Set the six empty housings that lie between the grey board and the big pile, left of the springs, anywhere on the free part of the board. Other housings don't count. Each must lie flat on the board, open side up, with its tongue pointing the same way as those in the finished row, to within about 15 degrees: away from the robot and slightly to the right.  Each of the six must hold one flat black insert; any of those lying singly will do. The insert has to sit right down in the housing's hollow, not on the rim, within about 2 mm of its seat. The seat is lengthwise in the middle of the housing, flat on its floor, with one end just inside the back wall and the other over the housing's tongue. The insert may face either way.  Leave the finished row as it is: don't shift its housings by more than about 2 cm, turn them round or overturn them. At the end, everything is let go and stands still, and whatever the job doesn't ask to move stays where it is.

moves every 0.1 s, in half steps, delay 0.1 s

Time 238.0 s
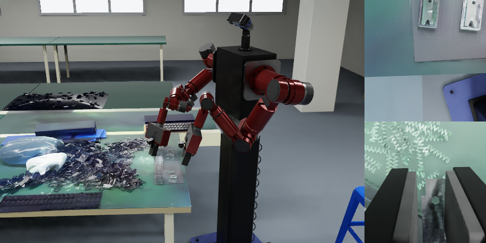C520 R458714708474595481439500580010e492650788 L499689640467594499497500600070e567671651

R500498500500500500495
R500500500500500500495
R500500500500500500495
R500500500500500500508
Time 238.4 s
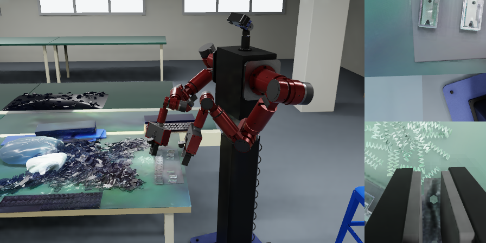C520 R458714709474595481439500579008e492650788 L499689640467594499497500600070e567671651

hold
hold
hold
hold
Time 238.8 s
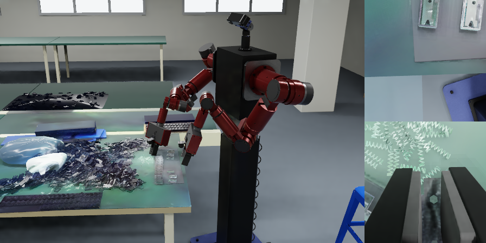C520 R458713709474595481439500579008e492650788 L499689640467594499497500600070e567671651

R500490500499500502500
R500480500497500503500
R500474500489502513500
R499472502482502521500
R502486505488500515500
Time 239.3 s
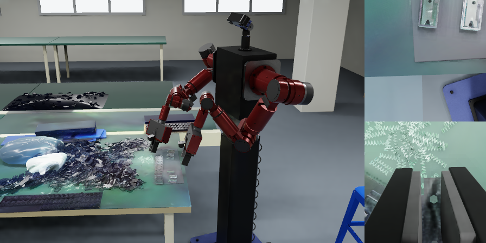C520 R458708708467591475439500579008e491651791 L499689640467594499497500600070e567671651

R505488504e513518507
R509480499e513510492
R510488495
R503496497
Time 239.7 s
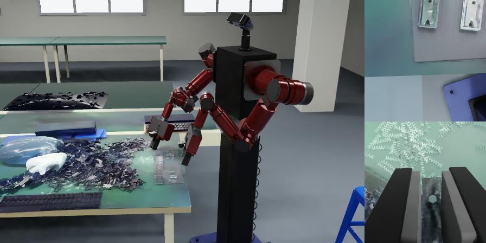C520 R459705709463589473439499580008e493655794 L499689640467594499497500600070e567671651

hold
hold
R505502498501502498500e501498496
R518508492501508496500e508496484
R533514484502518494500e515494469
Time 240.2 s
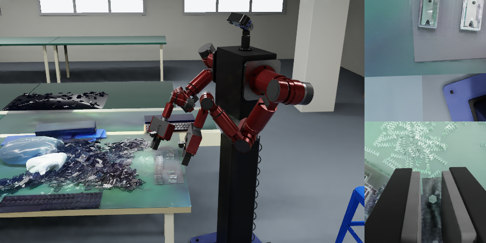C520 R460705708464589473440500580008e493654792 L499689640467594499497500600070e567671651

R548516479503524492500e524490457
R556514475502530494500e529486449
R562512475503534497500e535482443
R561508477503536499500e542480441
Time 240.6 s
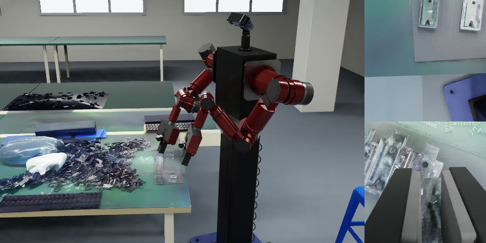C520 R470709704463591483458500591008e498652783 L499689640467594499497500600070e567671651

R559500478501536503500e546478442
R554492479501536504500e547476447
R549488481497534508500e545478452
R539486486497528509500e538482465
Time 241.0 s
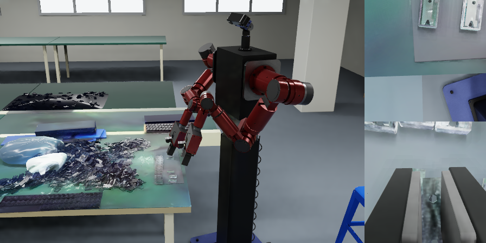C520 R481709701458591495485498599008e507648772 L499689640467594499497500600070e567671651

R529488491497522508500e528486474
R517492493497512503500e518490485
R506496496e506498496
hold
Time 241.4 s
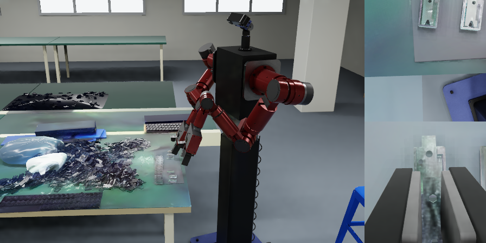C520 R486707699454589499497500600008e513645767 L499689640467594499497500600070e567671651

hold
hold
hold
R487510500e503500499
R462528499500502500500e503500499
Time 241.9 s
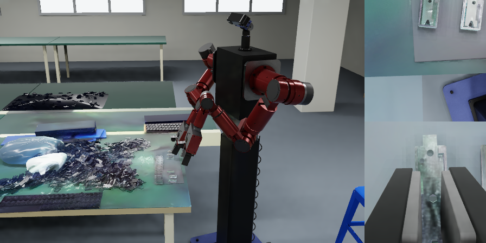C520 R486707699454589499498500600008e513645767 L499689640467594499497500600070e567671651

R457532502e503498497
R478514503e501498498
R495502502
hold
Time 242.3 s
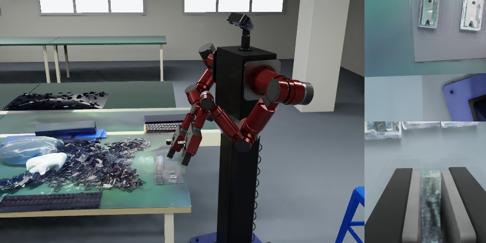C520 R480712699455589499499500600008e513645767 L499689640467594499497500600070e567671651

hold
hold
R498500499
R496500499
hold
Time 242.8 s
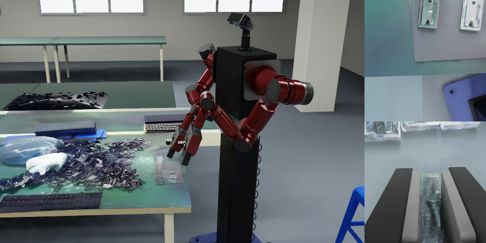C520 R480712699454589499499500600008e513645767 L499689640467594499497500600070e567671651

hold
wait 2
R502500501
R504500499
hold
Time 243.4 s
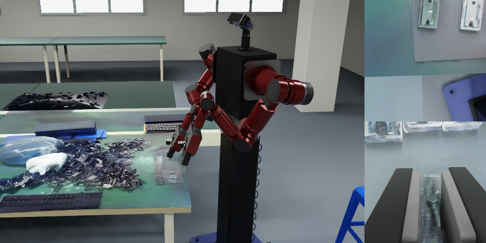C520 R480711699454589499498500600008e513645767 L499689640467594499497500600070e567671651

hold
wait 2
R500500500500502500514
R500500500500502500506
hold
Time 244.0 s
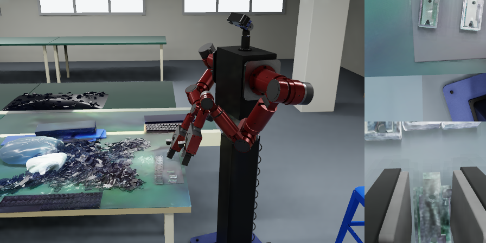C520 R480712699454589500498500600017e513645767 L499689640467594499497500600070e567671651

hold
hold
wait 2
R500488500
R500478500
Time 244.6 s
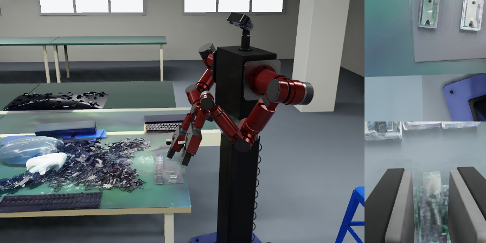C520 R480711699454589500499500600015e513645767 L499689640467594499497500600070e567671651

R503474499500500500540
R506474500500500500540
R509474499500500500539
R509474499500500500519
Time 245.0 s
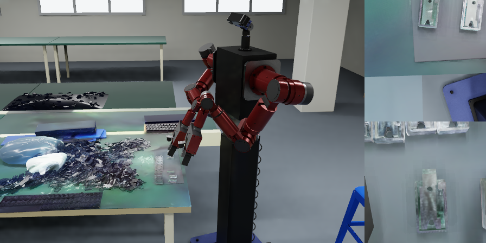C520 R481706699454589500499499600059e512643766 L499689640467594499497500600070e567671651

R505484498
hold
hold
hold
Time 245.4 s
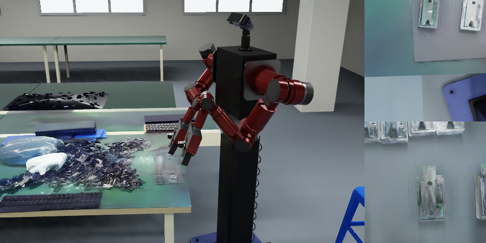C520 R482703699454589500499499600070e511643767 L499689640467594499497500600070e567671651

R502496505500498500500e495508509
R510480520501492496500e489522519
R507462541503488492500e486538533
R493448561501492492500e487548542
R477442577498500493500e490548545
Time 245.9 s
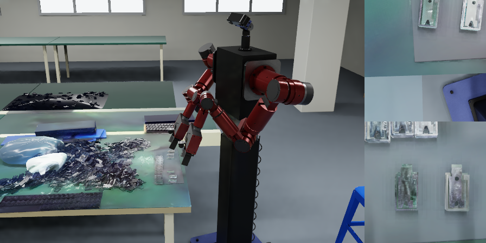C520 R482696706456590499494498600070e509648771 L499689640467594499497500600070e567671651

R467450580498506495500e494542540
R475474557498506495500e499528527
R491492524e500512513
hold
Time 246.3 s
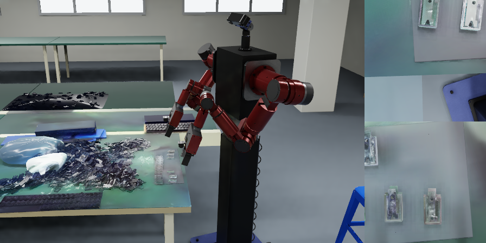C520 R477687719459591499497500600070e508655778 L499689640467594499497500600070e567671651

hold
hold
hold
hold
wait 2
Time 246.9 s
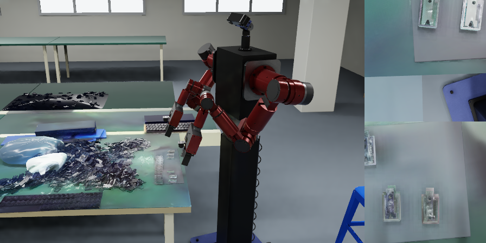C520 R477687719459591499497500600070e508656778 L499689640467594499497500600070e567671651

hold
hold
hold
hold
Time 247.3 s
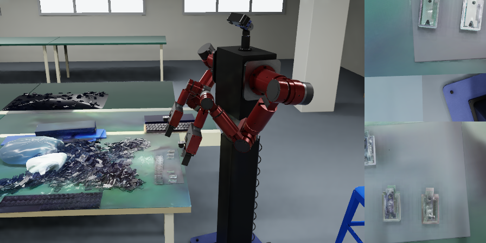C520 R477687719459591499497500600070e508656778 L499689640467594499497500600070e567671651

hold
hold
hold
hold
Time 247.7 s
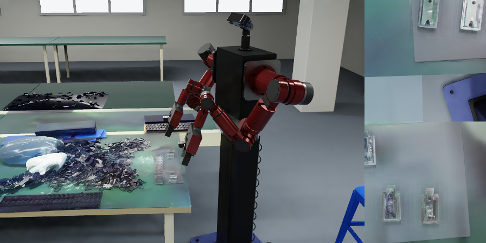C520 R477687719459591499497500600070e508656778 L499689640467594499497500600070e567671651

done
